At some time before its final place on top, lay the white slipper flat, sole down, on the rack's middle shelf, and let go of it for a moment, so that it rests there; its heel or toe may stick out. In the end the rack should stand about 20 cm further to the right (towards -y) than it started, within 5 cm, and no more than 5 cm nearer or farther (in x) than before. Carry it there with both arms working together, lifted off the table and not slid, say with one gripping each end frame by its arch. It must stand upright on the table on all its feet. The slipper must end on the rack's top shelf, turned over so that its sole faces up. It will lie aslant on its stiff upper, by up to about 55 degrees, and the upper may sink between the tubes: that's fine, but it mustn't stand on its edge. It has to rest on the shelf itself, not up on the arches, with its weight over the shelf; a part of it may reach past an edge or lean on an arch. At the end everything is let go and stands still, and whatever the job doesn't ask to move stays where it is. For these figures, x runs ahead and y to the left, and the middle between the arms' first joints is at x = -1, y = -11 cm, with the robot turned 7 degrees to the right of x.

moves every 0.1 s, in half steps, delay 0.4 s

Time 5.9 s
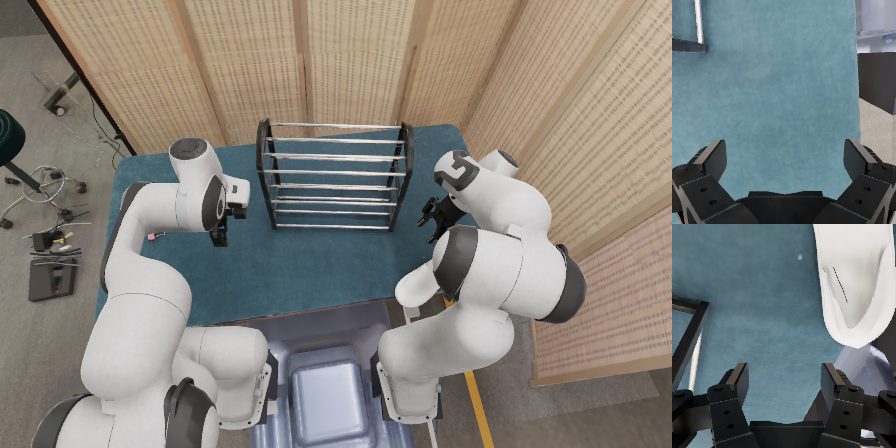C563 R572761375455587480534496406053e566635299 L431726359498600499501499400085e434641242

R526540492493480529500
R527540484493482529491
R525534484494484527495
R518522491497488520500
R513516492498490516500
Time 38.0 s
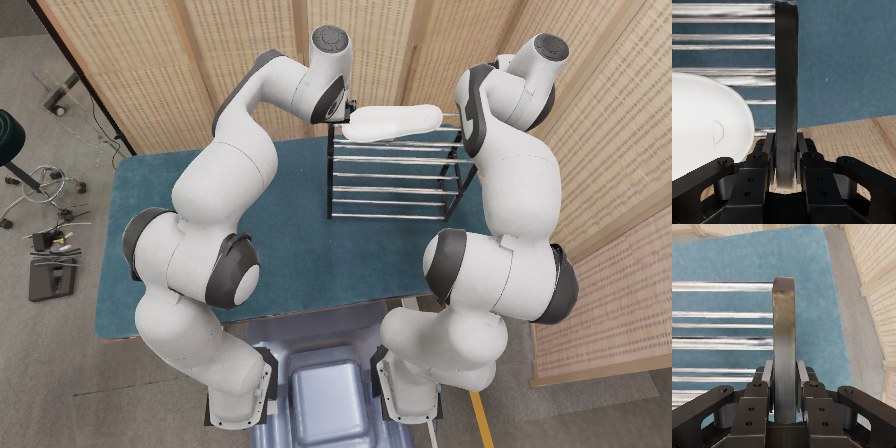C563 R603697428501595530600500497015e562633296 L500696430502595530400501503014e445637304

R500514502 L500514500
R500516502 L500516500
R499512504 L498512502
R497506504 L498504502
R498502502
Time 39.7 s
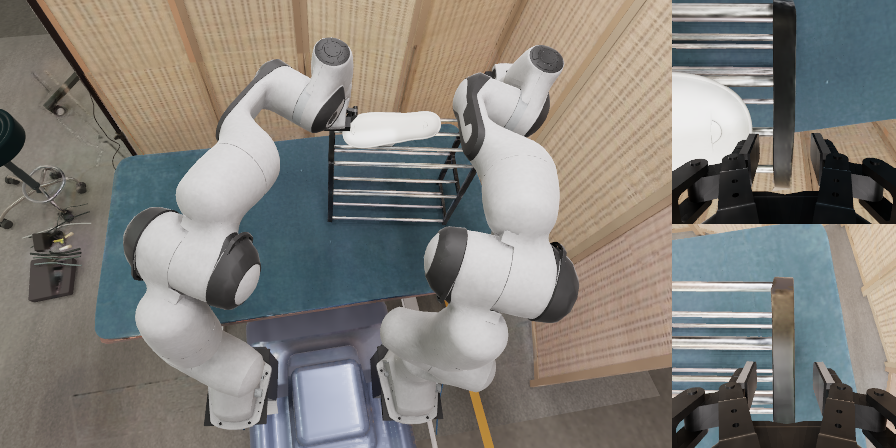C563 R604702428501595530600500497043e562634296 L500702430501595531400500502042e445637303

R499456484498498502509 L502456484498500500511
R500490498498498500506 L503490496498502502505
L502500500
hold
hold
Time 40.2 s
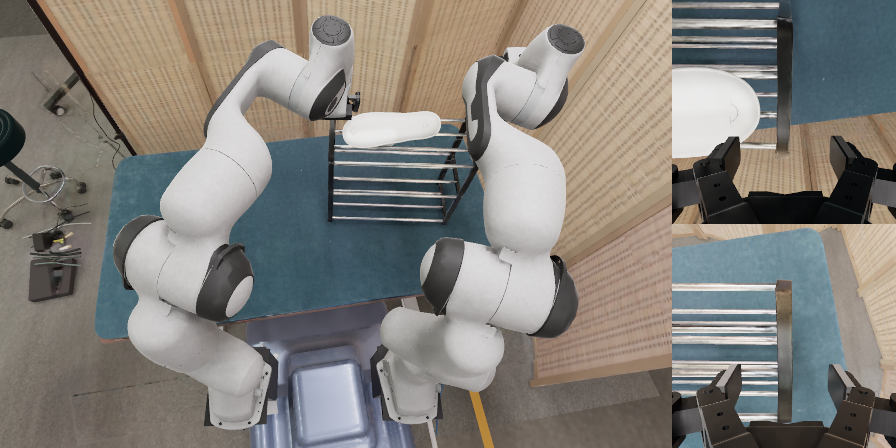C563 R604686423501595531600500497067e560633291 L500686425501595531400501502068e443635299

hold
hold
hold
hold
hold
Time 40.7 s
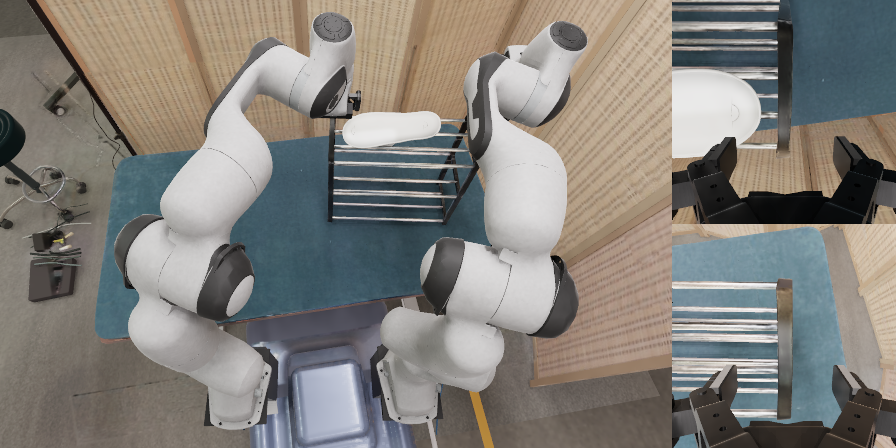C563 R604686423500595530600500498070e560633291 L500686425501595531400500502071e444635300

hold
hold
hold
hold
hold
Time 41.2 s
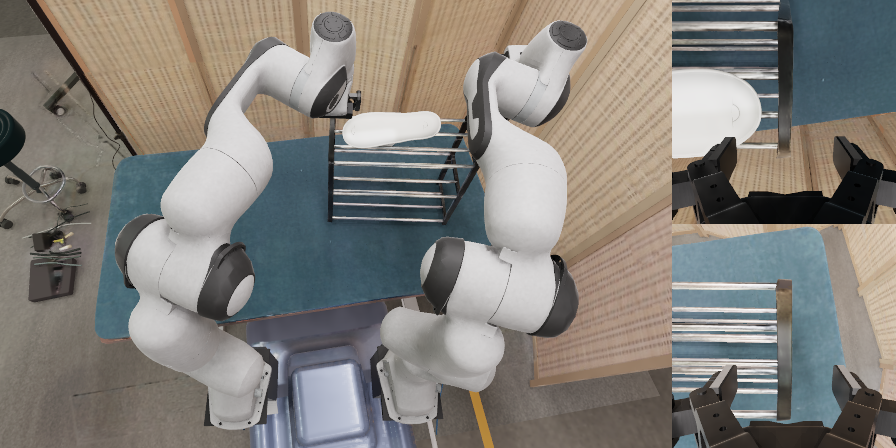C563 R604686423501595530600500498070e560633291 L500686425501595531400500503071e444636300

hold
hold
hold
hold
hold
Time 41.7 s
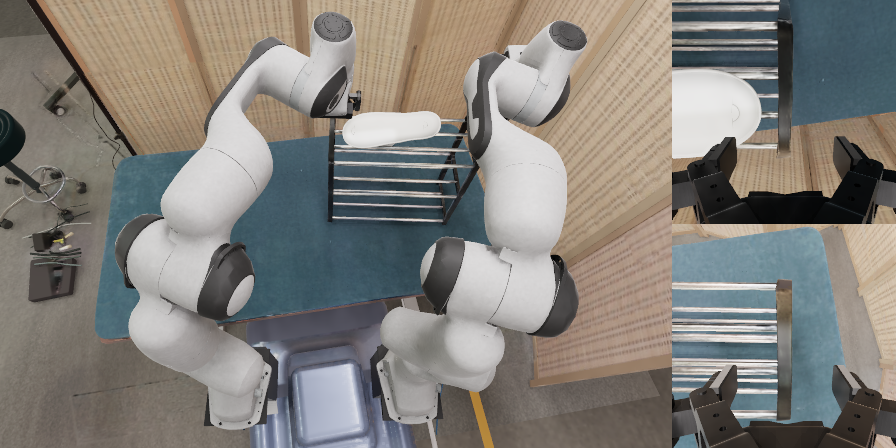C563 R604686423501595530600500498070e560633291 L500686425501595531400500503071e444636300

done
